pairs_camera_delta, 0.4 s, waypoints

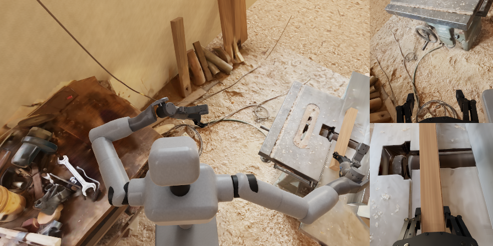R 872 182 1192, 42 -25 87, 84 46 -27, 38. L 105 -29 1118, 75 11 65, 5 97 -22, 72. Camera 1183, -2 -50 -87

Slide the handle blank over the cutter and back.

R: position x=-65 y=+88 z=-50 rotation rx=+0.2 ry=+0.0 rz=-0.1 grip=-38 | L: position x=+0 y=+0 z=+0 grip=+1
